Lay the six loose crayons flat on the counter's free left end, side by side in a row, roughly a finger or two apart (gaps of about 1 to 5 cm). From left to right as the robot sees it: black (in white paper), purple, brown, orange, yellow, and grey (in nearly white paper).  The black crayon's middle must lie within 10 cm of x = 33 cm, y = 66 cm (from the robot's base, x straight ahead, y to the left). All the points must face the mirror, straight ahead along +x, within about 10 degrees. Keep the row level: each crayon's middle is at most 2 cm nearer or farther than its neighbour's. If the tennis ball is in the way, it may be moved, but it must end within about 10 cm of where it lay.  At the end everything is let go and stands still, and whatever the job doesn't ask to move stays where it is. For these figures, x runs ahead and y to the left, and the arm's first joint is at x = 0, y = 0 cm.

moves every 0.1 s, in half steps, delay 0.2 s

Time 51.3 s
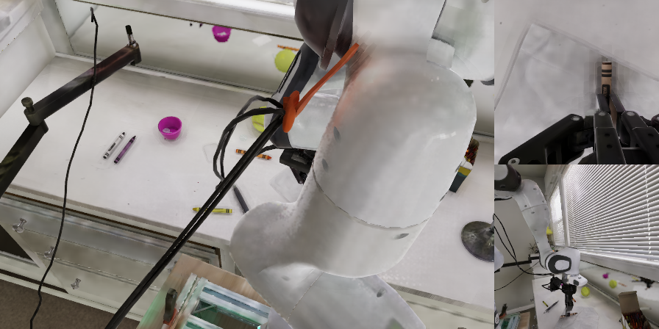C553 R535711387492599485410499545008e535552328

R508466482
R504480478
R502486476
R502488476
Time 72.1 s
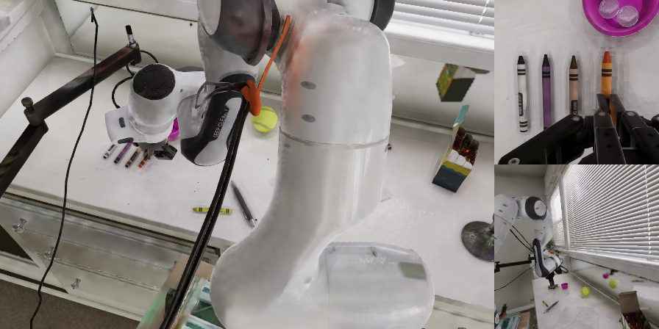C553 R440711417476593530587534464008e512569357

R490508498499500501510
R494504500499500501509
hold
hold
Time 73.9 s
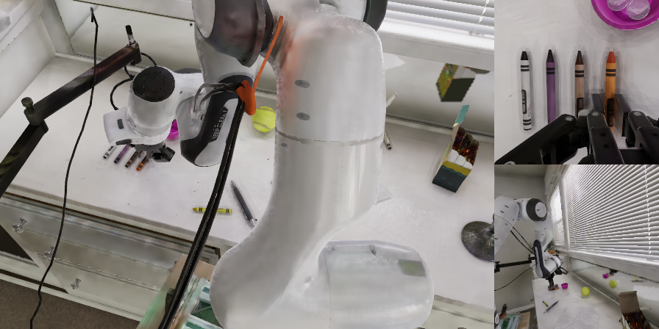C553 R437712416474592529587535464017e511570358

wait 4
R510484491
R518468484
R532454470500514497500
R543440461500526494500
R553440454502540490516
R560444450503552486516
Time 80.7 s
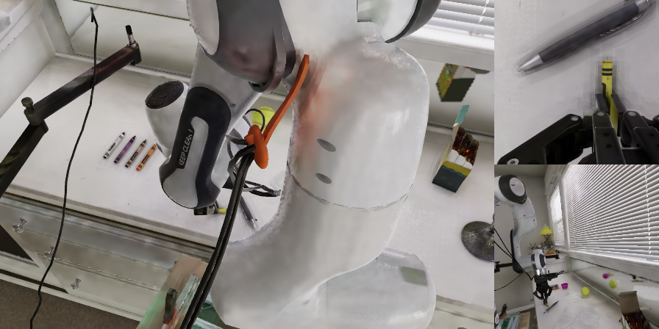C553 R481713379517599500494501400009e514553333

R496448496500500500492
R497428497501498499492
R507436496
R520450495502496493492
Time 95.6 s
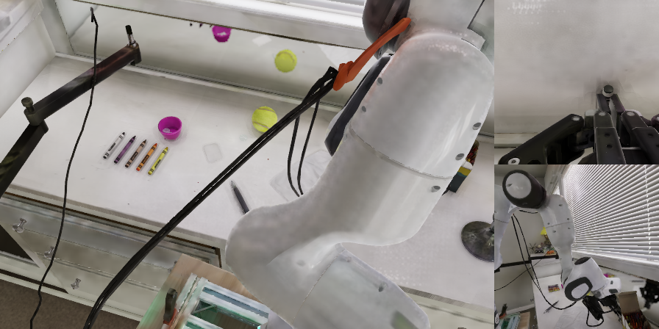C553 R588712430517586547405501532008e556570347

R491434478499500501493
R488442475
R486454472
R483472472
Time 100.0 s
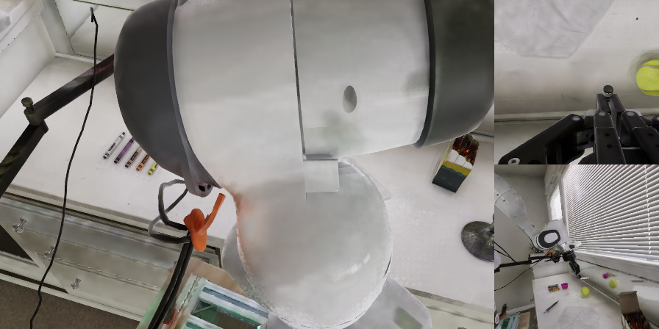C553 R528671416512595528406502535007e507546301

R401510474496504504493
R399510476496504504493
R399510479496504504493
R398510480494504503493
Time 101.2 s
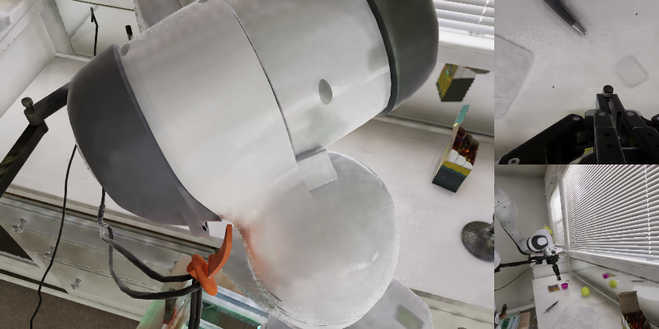C553 R486680406512597519407504538007e501548301

R400542494504504507493
R405540497512502508493
R421530499514502509493e496506537
R421532499519500509493e439518502
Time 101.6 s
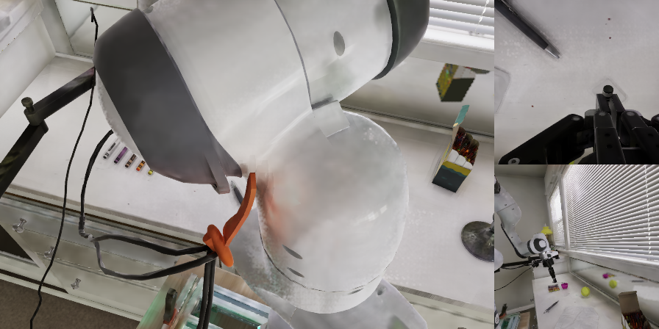C553 R475686403515597519408507538007e502548309

R421538499527500505493
R422554498533500500493
R432570497537502493493
R447578508537502490493
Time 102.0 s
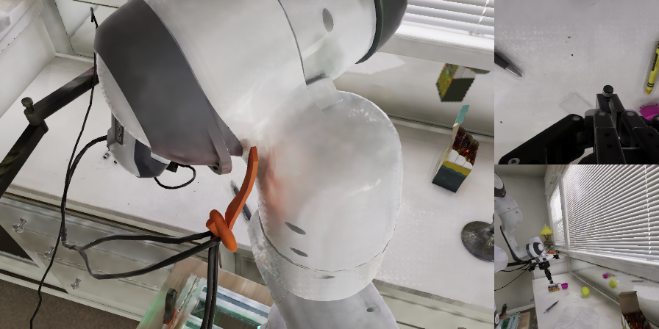C553 R462690402509596526408498538007e498550313

R462576518536504489493
R473564527532502490493
R481552536526502493493
R481540542520500498493
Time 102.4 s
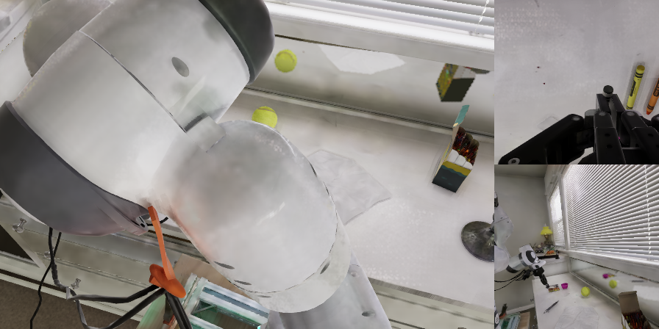C553 R453700399512592538408496539007e478558307

R480532540517500501493
R480522537513500502493
R480518532510500505493
R480516529507500505493
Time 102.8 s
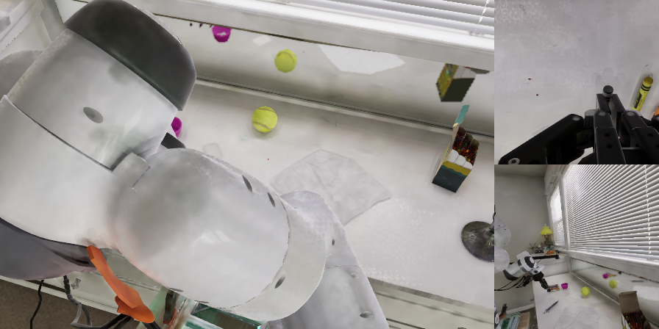C553 R453707401515588545408496539008e467566304

R480516526507500505493
R480512526507500505493
R479512525507500505493
R481512523507500505493
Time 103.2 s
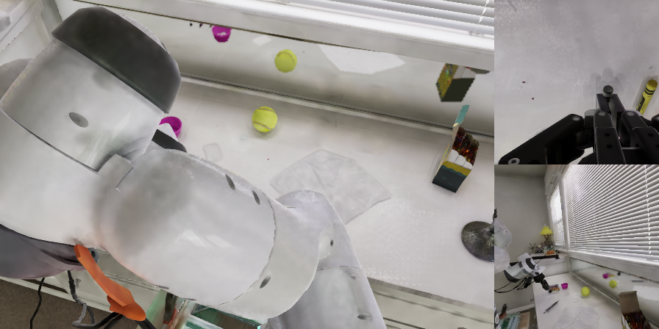C553 R453710403516587546408497539008e464569306

R479510522505498506493
R481506520505498506493
R481502518505498506493
R481500518505498506493
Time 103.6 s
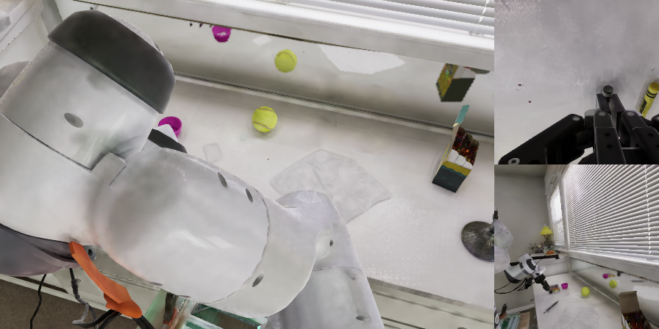C553 R453712404516587546408497539008e462570307

R479498516507498505493
R478500515507498505493
R482500513506498503514
R490500509504498502510
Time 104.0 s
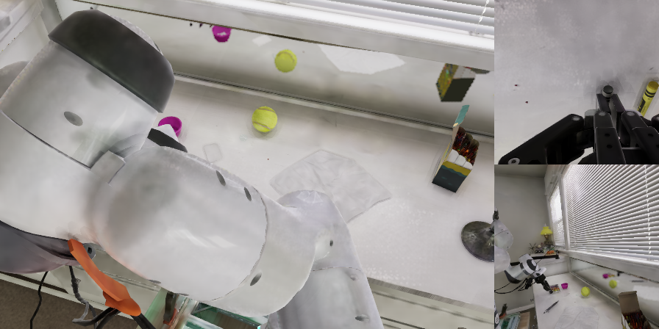C553 R453712405515587547408495539008e462571307

R495500507503498500509
hold
hold
hold
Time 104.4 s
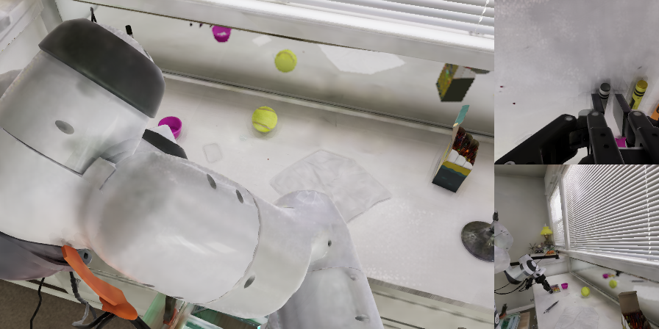C553 R451712407514586549408493539017e460572307

hold
R500498497
R500498497
R500498497
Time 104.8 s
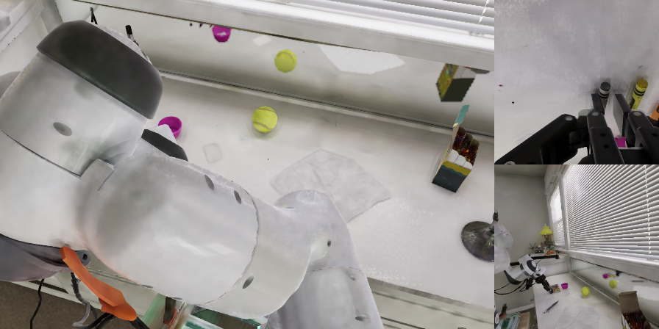C553 R451712407514586549408493538017e460573307

R500498497
R500498497
R500498497
R500498497
R500498497
R500498497
R500498497
R500498497
R500498497
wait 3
R503500497
R503500497
R502486490
R499474482
R497452470497500508540
R496438460496500517540
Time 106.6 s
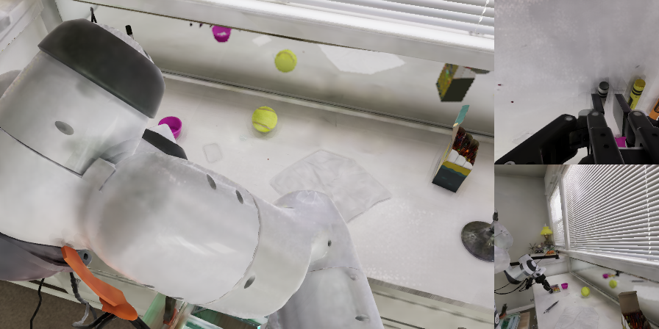C553 R450711407513586549408493538017e461572306

R499428455492498529540
R501424453490496539540
R503422453487496548540
R505420452486494550540
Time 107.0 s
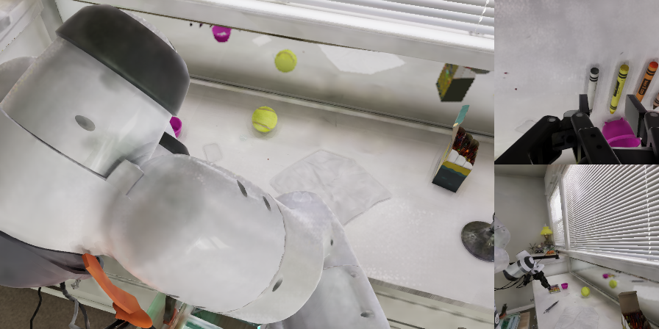C553 R449702404506587550408485537044e468565303

R500444459487494539531
R496470463488494525522
R490488471491496514512
R489494485497496506500
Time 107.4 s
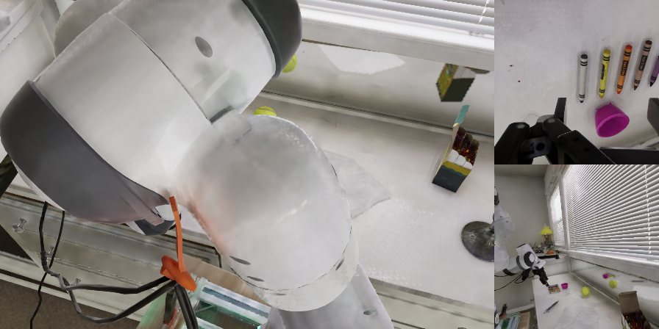C553 R451692400488588546412469537080e485554308

R493496495
hold
hold
hold
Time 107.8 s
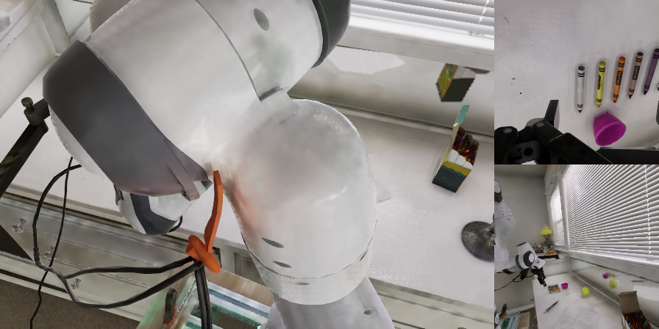C553 R449691397483589543413466537088e492551310

hold
hold
hold
hold
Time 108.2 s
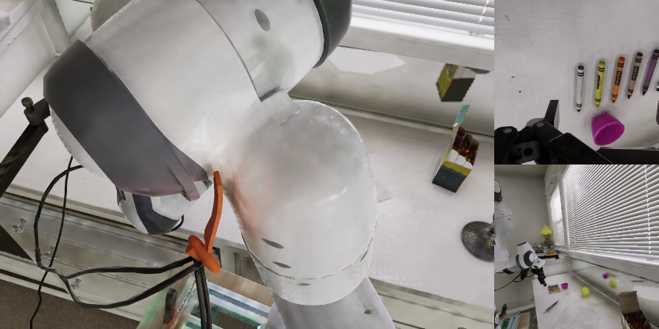C553 R450691397483589543413466535088e492551310

hold
hold
hold
hold
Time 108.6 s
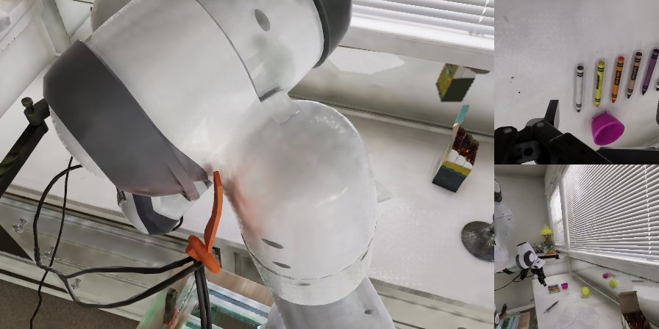C553 R449691397483589543413466536088e492551310

hold
hold
hold
hold
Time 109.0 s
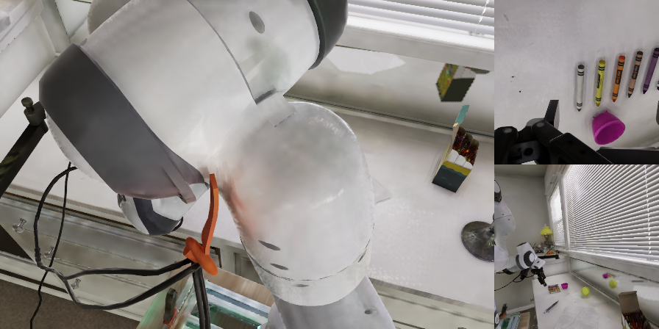C553 R450691397484588544413466536088e492551310

hold
hold
hold
hold
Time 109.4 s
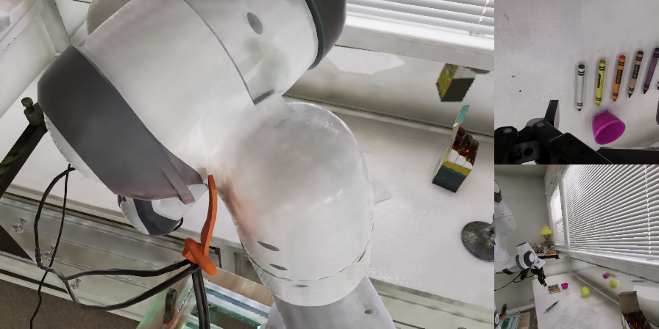C553 R450691397484588544413466536088e491551310

done
